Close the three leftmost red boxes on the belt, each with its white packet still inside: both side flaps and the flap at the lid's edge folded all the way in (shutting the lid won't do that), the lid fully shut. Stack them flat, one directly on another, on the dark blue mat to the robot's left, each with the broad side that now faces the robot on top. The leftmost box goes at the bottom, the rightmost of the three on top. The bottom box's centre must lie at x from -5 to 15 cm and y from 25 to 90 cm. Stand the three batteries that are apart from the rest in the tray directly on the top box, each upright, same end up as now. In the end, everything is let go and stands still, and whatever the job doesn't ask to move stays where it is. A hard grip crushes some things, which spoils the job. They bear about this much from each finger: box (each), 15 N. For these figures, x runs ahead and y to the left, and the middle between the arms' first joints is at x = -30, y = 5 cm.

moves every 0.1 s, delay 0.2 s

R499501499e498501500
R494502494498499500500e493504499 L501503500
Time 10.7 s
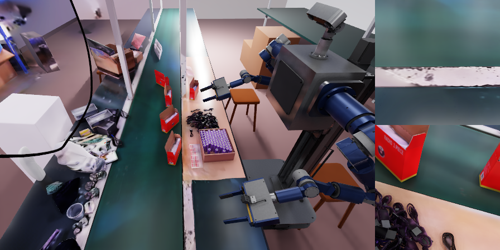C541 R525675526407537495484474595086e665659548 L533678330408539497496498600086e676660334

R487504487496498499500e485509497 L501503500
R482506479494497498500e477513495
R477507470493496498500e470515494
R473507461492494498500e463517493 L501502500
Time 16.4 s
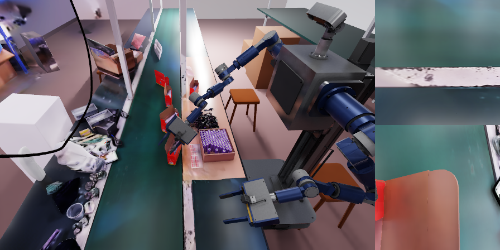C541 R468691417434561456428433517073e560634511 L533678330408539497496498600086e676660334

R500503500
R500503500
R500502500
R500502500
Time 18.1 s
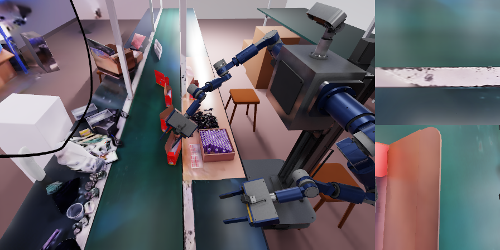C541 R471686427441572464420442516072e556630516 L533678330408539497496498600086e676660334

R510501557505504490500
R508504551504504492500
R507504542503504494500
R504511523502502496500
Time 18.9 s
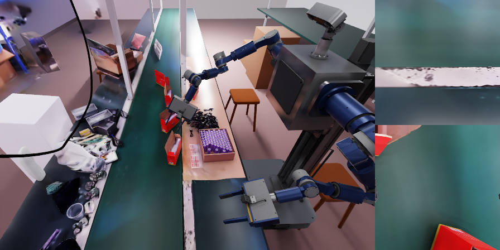C541 R476690459453585476412457519072e555627535 L533678330408539497496498600086e676660334

R497502485
R496500482
R496500482
R496500481
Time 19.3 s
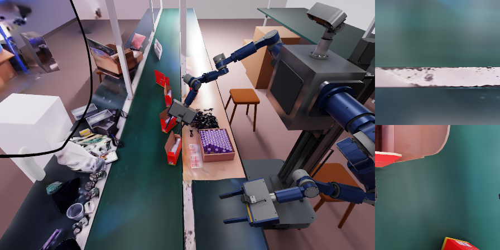C541 R476693454453585476412457519072e555628530 L533678330408539497496498600086e676660334

R496501480
R498500487
R500500496
hold
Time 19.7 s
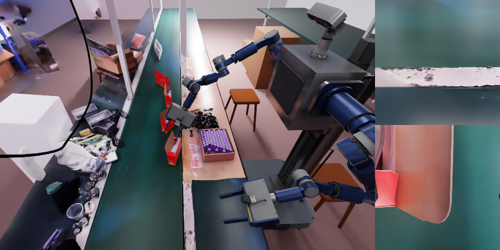C541 R474693447453585476412457519072e554627523 L533678330408539497496498600086e676660334

hold
hold
R499501500
R499503500
R500504500
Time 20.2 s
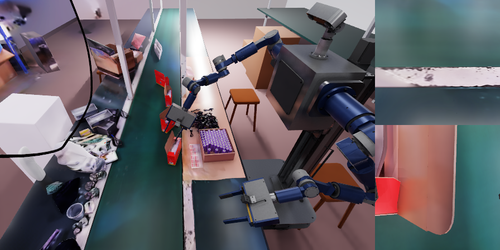C541 R474693446453585476412457519072e554627522 L533678330408539497496498600086e676660334

R500503500
R500503500
R500503500
R500503500
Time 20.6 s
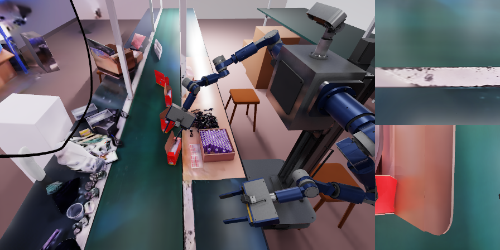C541 R474694446453585476412457519072e554627522 L533678330408539497496498600086e676660334

R500502500
R500502500
R500503500
R500503500
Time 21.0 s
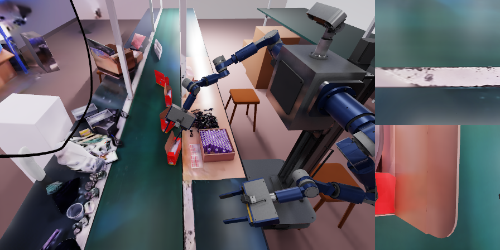C541 R474695446453585476412457519072e555628522 L533678330408539497496498600086e676660334

R500502500
R500500500
hold
hold
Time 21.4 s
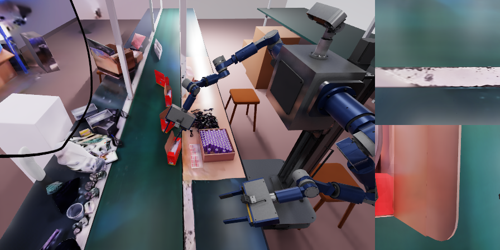C541 R473696446453585476412456519072e555628521 L533678330408539497496498600086e676660334

hold
R499495494498499500486
R499490488495498499486
R497493467489496498479
R494498449484494497483
R498501466490496498476
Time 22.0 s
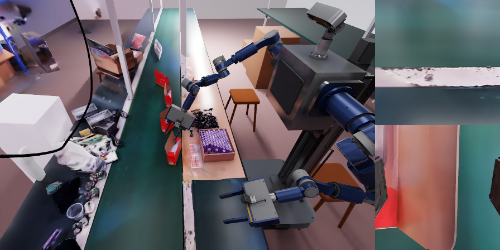C541 R473694442454584470411458519055e555628520 L533678330408539497496498600086e676660334

R501501491497499499481
R503499499500500500478
R504496499500500500484
R502494499501500507493
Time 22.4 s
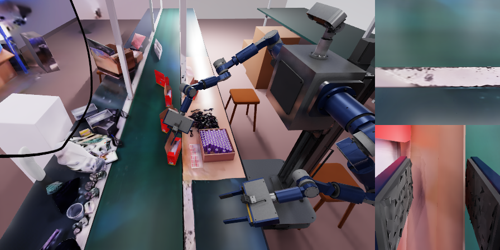C541 R472693431458581458409463520025e555628515 L533678330408539497496498600086e676660334

R500494500503500514500
R500495501506499522500
R498494501507499527500
R499497501507499529500
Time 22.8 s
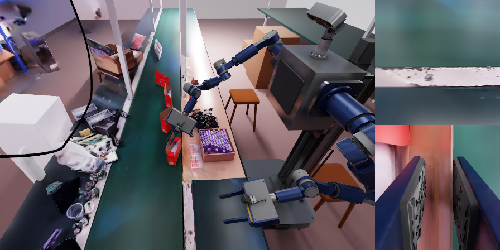C541 R473691430446575461416450519014e557632519 L533678330408539497496498600086e676660334

R500499500507499529500
R501501500507499526500
R501502500506500524500
R501502499504500520500
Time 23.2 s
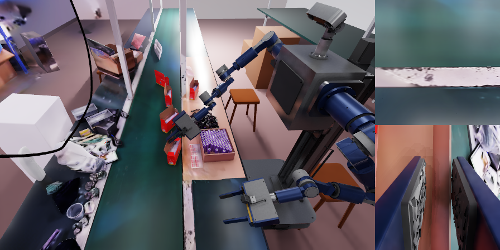C541 R472690432420550467444418512014e565643522 L533678330408539497496498600086e676660334

R502503499504499516500
R501502499503500508500
R502503499
R501502499
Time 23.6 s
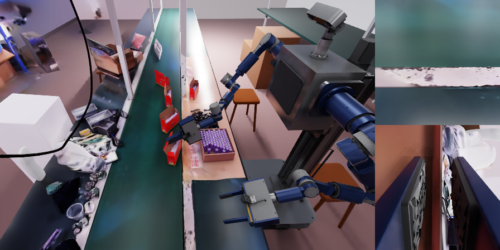C541 R472691431410529469467406507014e574652518 L533678330408539497496498600086e676660334

R501503500
hold
hold
R502500500499500497514
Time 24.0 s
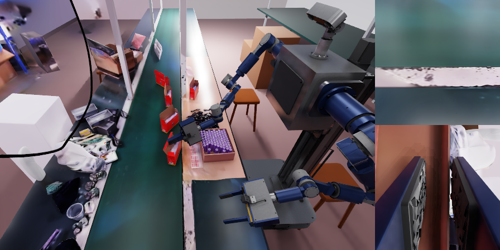C541 R473692431409529469468405506014e575653517 L533678330408539497496498600086e676660334

R504501499498500494514
R503499499496500485515
R501499500495500476510
R496496501493500471506
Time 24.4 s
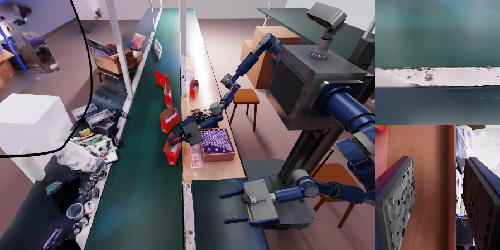C541 R474693430412536469460409508031e573651519 L533678330408539497496498600086e676660334

R495496501492500468500
R493498502492500469500
R493501501492501470500
R496507500494501476500
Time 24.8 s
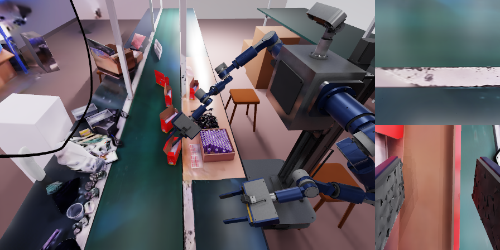C541 R473693431435566463426435515039e560637521 L533678330408539497496498600086e676660334

R500510497495500483500
R507505497497501492500
R513497496
R514494496500499499500
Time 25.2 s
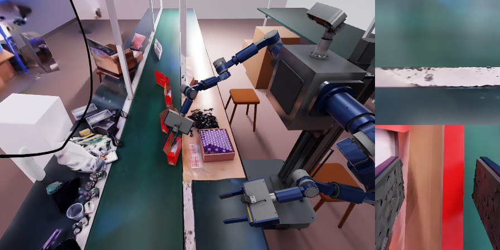C541 R472696431457580459410462520039e555628516 L533678330408539497496498600086e676660334

R514495498
R521499496500500497510
R528503494499500496510
R527508495499500496519
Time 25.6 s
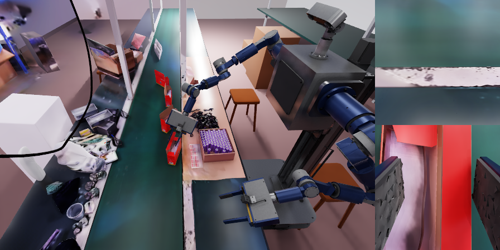C541 R479693429459581458409464520043e556629518 L533678330408539497496498600086e676660334

R523511496500500497516
R517512496500499499519
R514511497500499500514
R508510498500500500505
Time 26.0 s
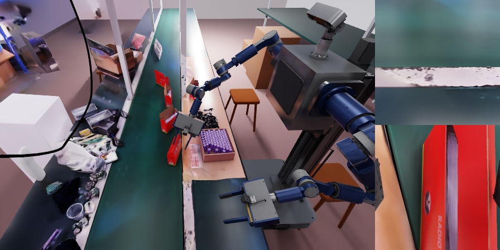C541 R489697427463582457407469520070e557633520 L533678330408539497496498600086e676660334

R504509499
R502504500
R500501500
hold
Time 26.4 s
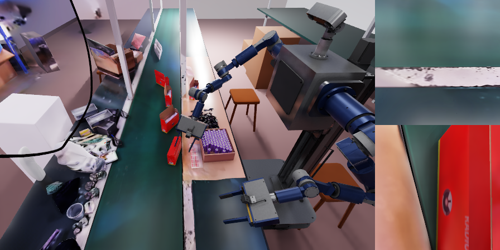C541 R492701427463582457407469520079e559635521 L533678330408539497496498600086e676660334

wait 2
R500501500
R500503500
R500503500
R500503500
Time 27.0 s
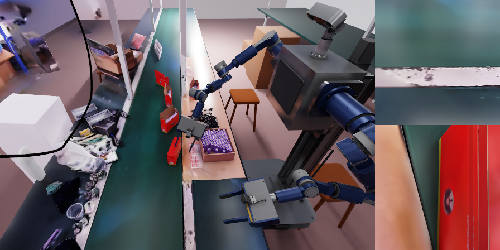C541 R492701427463582457407469520079e559635521 L533678330408539497496498600086e676660334

R500502500
R500502500
R500502500
R500503500
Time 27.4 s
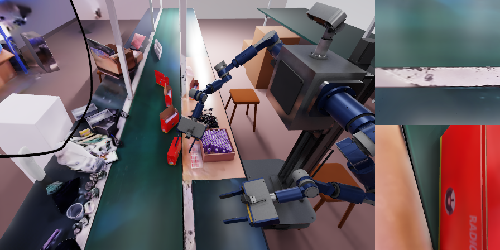C541 R492702427463582457407469521079e559636521 L533678330408539497496498600086e676660334

R500503500
R501502500
R500500500
hold
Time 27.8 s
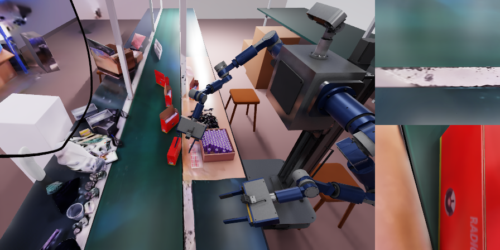C541 R492702427463582457407469521079e559636521 L533678330408539497496498600086e676660334

R500500501
R501499501
hold
hold
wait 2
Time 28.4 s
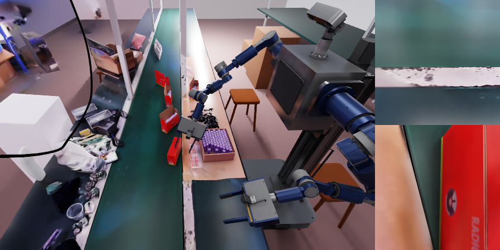C541 R492702427463582457407469520079e559636521 L533678330408539497496498600086e676660334

R496494502500500500505
R493488504500500499505
R483490508
R475494511499500499500
R479506508499500499495
R486517504500501499495
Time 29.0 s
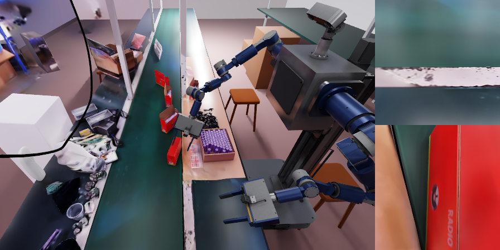C541 R487700429465583457407470520084e558633520 L533678330408539497496498600086e676660334

R490523502500501500492
R491523501500500500494
R499513500500500499492
R506501498499500499494
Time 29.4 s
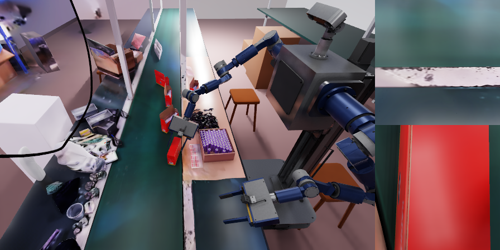C541 R481706432464583457407470520076e558633517 L533678330408539497496498600086e676660334

R506497498499500499493
R504497499500500498494
R504496499500500497492
R504496499499500497494
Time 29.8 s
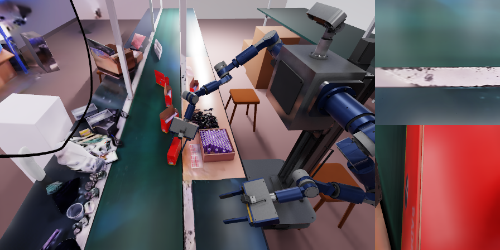C541 R482707431466583456406472521067e558633516 L533678330408539497496498600086e676660334

R503497499499500497492
R502498499500500497493
R501499500500500498492
R501499500499500498494
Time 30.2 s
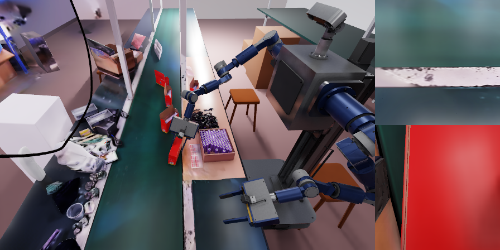C541 R484706431469584456405477521057e558633516 L533678330408539497496498600086e676660334

R501499500500500499492
R500500500500500500492
R500500500500500500493
R500500500500500499495
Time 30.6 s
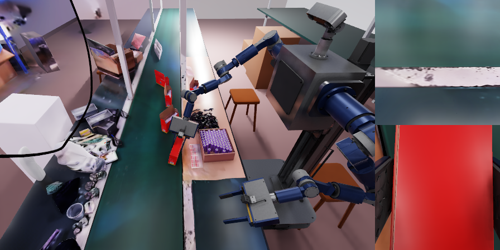C541 R484706431471585455405479521046e557632515 L533678330408539497496498600086e676660334

hold
hold
hold
R501496500500500500507
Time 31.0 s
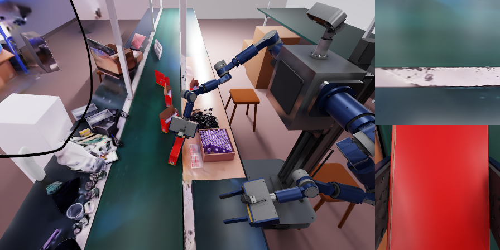C541 R484706431471585455405479521044e557632515 L533678330408539497496498600086e676660334

R500492500
R501485501
R502480501
R503477503
R505474504
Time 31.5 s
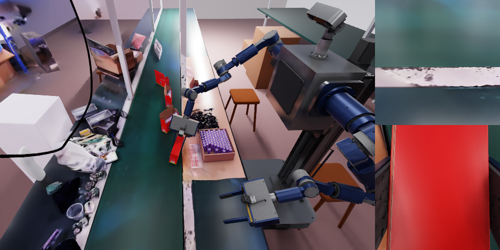C541 R485702431472585456404479521044e556631517 L533678330408539497496498600086e676660334

R505478504
R504484504
R502492502
R500497500
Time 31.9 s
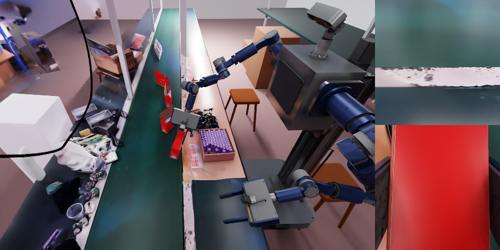C541 R487692432472585455404479521044e555629521 L533678330408539497496498600086e676660334

hold
hold
hold
R504493496496504498500 L500497499500508500500
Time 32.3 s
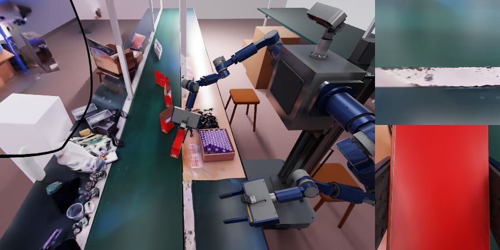C541 R487691432472585456404479520044e555629522 L533678330408539497496498600086e676659331

R507487493493508496500 L500495499499515500500
R519480480490512493500 L501489497498522499500
R530476468488515491500 L502485495499525499500e482434379
R538479458485517490500 L504478495499529499500
R542484454484519490500 L507474495498531499500
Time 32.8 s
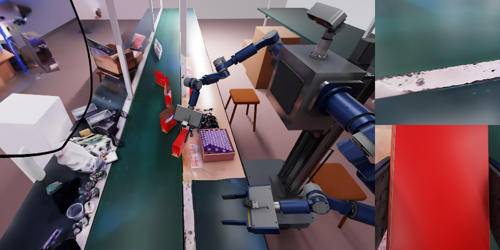C541 R493685427471582450408490537044e556631523 L533675328410539518520499598086e673646302

R545490452483521489500 L508477501498526499500
R545494452482522488500 L509484506499521498500e462427471
R545499452481522487500 L509486505499518498500
R545502451480522487500 L511488505500518498500
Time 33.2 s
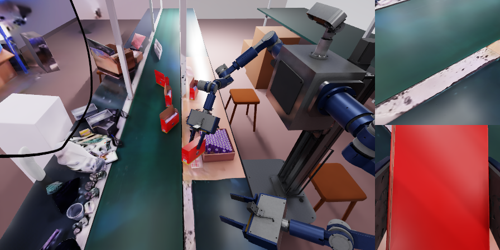C541 R510678407467573441424517563044e564641517 L535663326423540549555502584086e659607267

R545506451481523488500 L515483505499525498500
R545509451481523488500 L519476507498531498500
R544514451481522488500 L519478509497533499500
R543519453482521488500 L516481509498532500500
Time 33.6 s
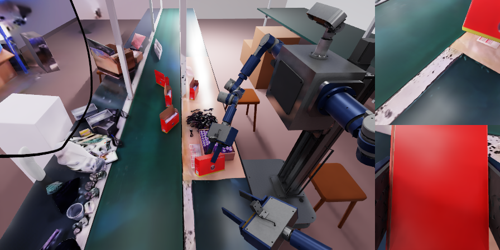C541 R528680387458562434456549575044e583655503 L540655327444541571578500562086e649596263

R540527456484519488500 L512484509499529500500
R537534459485518489500 L510487508499526500500
R528537469487516491500 L506491506499523500500
R520537479488513492500 L504494504499520499500
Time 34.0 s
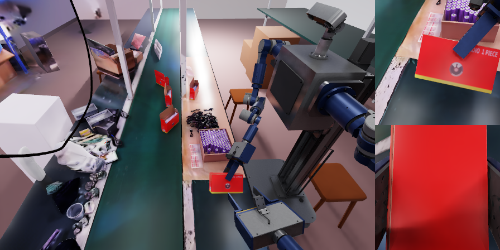C541 R545690368447554434489573568044e611660486 L547648331480544588598500522086e633603262

R511528489493508496500 L502498503499510500500
R505518495498503498500
R500507498
hold
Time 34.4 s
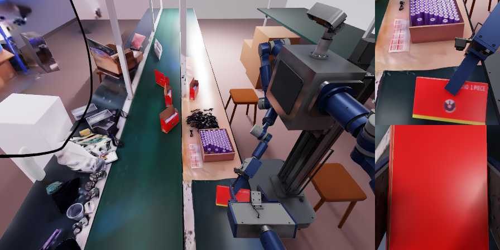C541 R553704361441550437507581558044e627656476 L548645333500545589600500500086e619606263

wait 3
R500501500
R500503500
R500504500
R500503500
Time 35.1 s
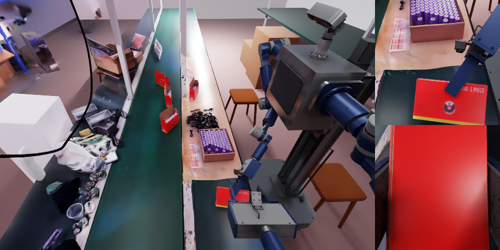C541 R552705361441551437508581558044e627655475 L548645333500545589600501500086e620606263

R500503500
R500503500
R501503500
R500503500
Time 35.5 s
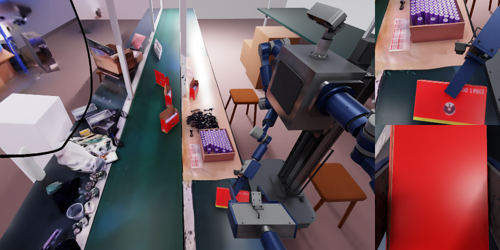C541 R552707361441551437508581558044e627655475 L548645333500545589600501500086e620606263

R500503500
R500503500
R500503500
R500502500
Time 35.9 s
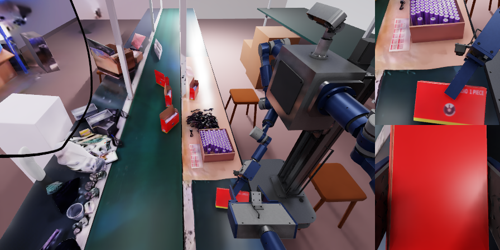C541 R552708361441550437508581558044e627655475 L548645333500545589600501500086e620606263

R500503500
R500503500
R500500500
hold
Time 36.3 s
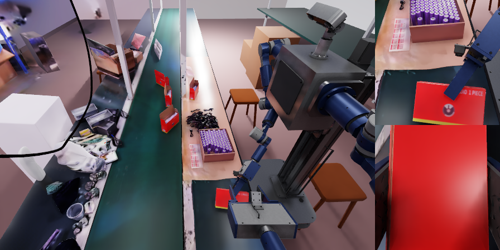C541 R552708360441550437508582557044e627655474 L548645333500545589600501500086e620606263

hold
hold
R500501500500500500516
R500500500500500500516
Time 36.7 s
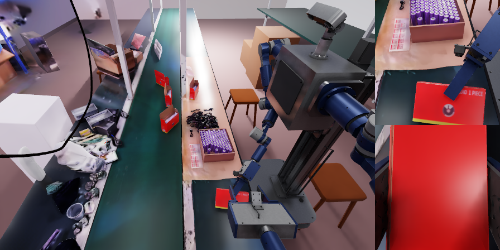C541 R552708360441550437508582557044e627655474 L548645333500545589600501500086e620606263

R500500501500500500522
R500500501500500500516
R500499503500500500515
R501500505500500500511
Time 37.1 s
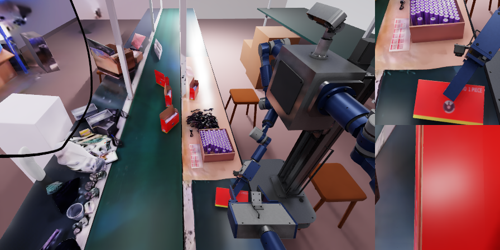C541 R552708361441550437508582557073e627655474 L548645333500545589600501500086e620606263

R501500507
R502500509
R502500511
R502501512
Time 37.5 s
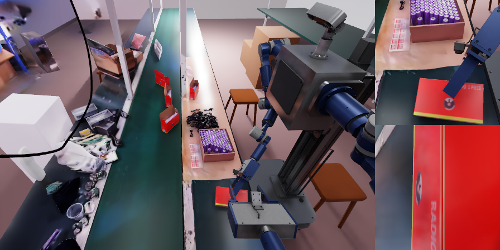C541 R552708363441550437508582557085e628657477 L548645333500545589600501500086e620606263

R502499514
R503497516
R500482516
R497468516
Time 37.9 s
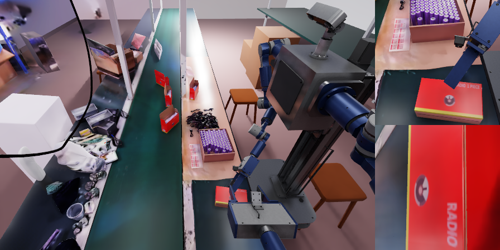C541 R553707368441550437508582557085e628660483 L548645333500545589600501500086e620606263

R490455524503498501500
R484447531506496501500
R476449538510494502500
R472454542515491504500
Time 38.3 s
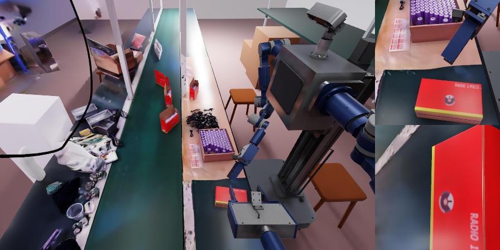C541 R550692377442552437506580560085e625664490 L548645333500545589600501500086e620606263

R467461546518489505500
R464465548520488505500
R461473551522487506500
R459477551523487506500
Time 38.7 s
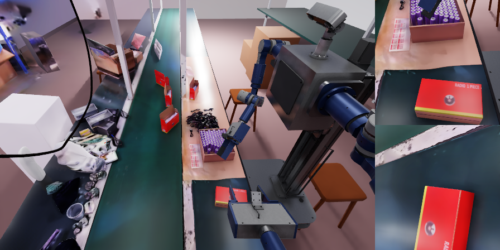C541 R538675396447563443492563577085e606663495 L548645333500545589600501500086e620606263

R458484554525486506500
R458487554526485507500
R456493556527485507500
R456497556527485507500
